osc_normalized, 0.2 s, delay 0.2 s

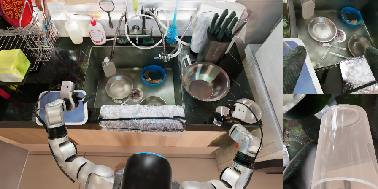R 363 -300 69, 73 14 -67, -11 -94 -31, 57. L 349 338 127, 76 -24 -60, -12 -97 23, 78. Camera -5 -6 862, 47 10 -88, 15 -99 -3

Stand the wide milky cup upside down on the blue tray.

[-0.016, 0.147, 0.037, 0.013, -0.096, 0.109, 0.60, 0.006, -0.073, 0.018, -0.058, -0.018, -0.058, -1.00]
